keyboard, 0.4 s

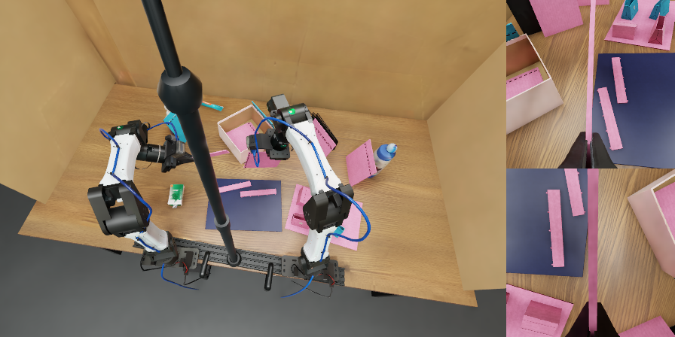R 69 762 454, -20 97 10, -7 -12 99, 3. L -200 767 437, 86 50 12, 7 11 -99, 4. Camera 1003, 1 89 46, 100 -1 0

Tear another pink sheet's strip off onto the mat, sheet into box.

R> a11 r10 w39 i14 q7 j2 x3 L> d32 f32 s21 e1 j4 x4
